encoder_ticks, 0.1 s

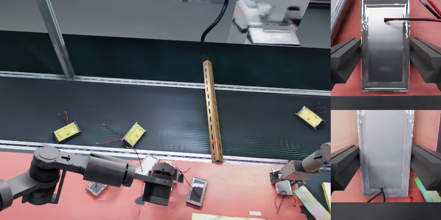R joints 111 -62 -88 -81 32 90 13, 469 -474 12, 19 1 -98, 1 -100 0, 58. L joints 29 105 1 -53 -40 71 -95, 448 -11 16, 36 -1 -93, -4 -100 -1, 58. Camera -18 -23 998, 64 3 -77, 7 -100 2
3307,1343,1041,1129,2415,3077,2201,58,2381,3244,2063,1440,1589,2856,972,58

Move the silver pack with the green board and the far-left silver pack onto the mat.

3306,1343,1042,1130,2416,3075,2200,73,2382,3245,2064,1442,1589,2854,972,74
